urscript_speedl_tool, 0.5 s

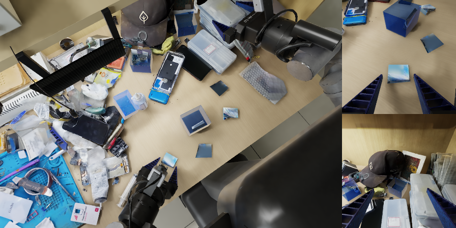R 173 518 471, -64 26 72, 75 -1 67, 103. L -14 708 18, 39 57 72, 88 0 -48, 63. Camera 732, 0 96 27, 100 0 0

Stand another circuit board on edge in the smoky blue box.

speedl(in_tool([0.000, 0.000, 0.000, 0.00, 0.00, 0.00]), a=5) # right
rq_move(0) # right
speedl(in_tool([-0.015, 0.001, 0.011, 0.00, 0.00, 0.00]), a=5) # left
rq_move(97) # left
